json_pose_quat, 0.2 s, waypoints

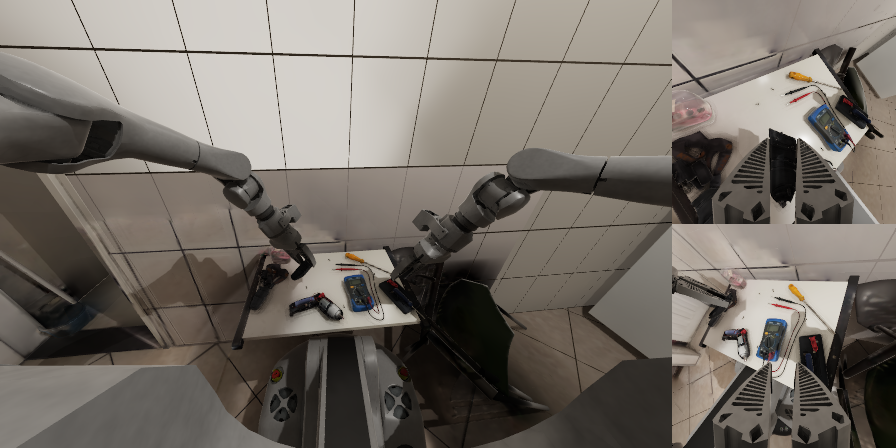R 231 -183 146, 21 41 -89, 41 -86 -30, 41. L 331 119 115, 17 -41 -90, -47 -83 29, 46. Base. Camera -241 28 607, 86 -2 -50, -2 -100 1
{"right": {"position": [0.231, -0.183, 0.146], "rotation": [0.189, -0.953, -0.188, -0.145], "gripper": 0.041}, "left": {"position": [0.331, 0.119, 0.115], "rotation": [0.183, 0.948, -0.223, 0.132], "gripper": 0.046}, "base": [0.000, 0.000, 0.000]}

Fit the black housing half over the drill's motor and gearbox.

{"right": {"position": [0.221, -0.159, 0.160], "rotation": [0.308, -0.935, -0.133, -0.117], "gripper": 0.050}, "left": {"position": [0.311, 0.102, 0.134], "rotation": [0.303, 0.933, -0.146, 0.129], "gripper": 0.041}, "base": [0.000, -0.001, 0.000]}
